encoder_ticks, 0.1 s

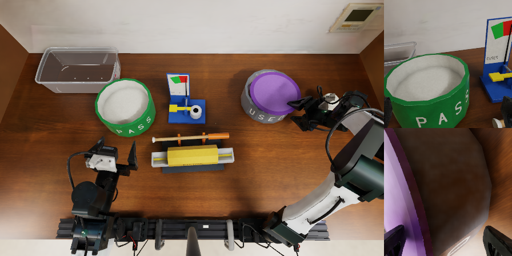R joints -34 119 76 -31 -46 22, 420 -384 72, 56 50 -66, -50 -43 -75, 68. L joints -2 1 1 -5 2 5, 243 228 191, 99 -9 -10, -10 -99 -8, 92. Camera 43 1 785, 39 1 -92, 1 -100 0
1660,3407,2916,1693,1522,2302,68,2026,2064,2059,1997,2075,2103,92

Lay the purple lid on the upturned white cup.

1639,3396,2903,1672,1546,2270,66,2026,2064,2059,1997,2075,2103,92
